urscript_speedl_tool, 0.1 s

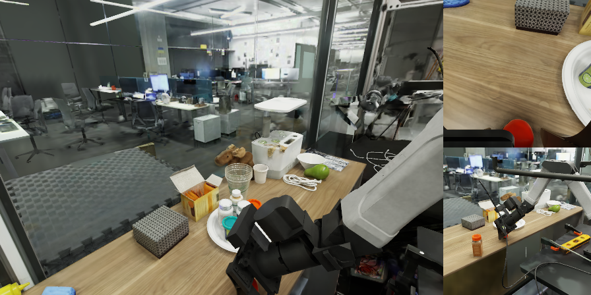R 44 449 318, -66 68 30, 42 0 91, 71. Camera 472, -1 36 93, 100 2 0

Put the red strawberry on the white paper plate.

speedl(in_tool([-0.003, 0.000, 0.001, 0.00, 0.00, 0.00]), a=5)
rq_move(146)
